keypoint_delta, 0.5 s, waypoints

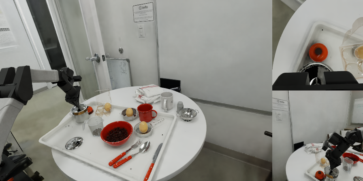R -417 448 802, 5 86 51, 100 -2 -7, 2. Camera 560, -5 43 90, 99 12 0

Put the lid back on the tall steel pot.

R500510501504503494495504495
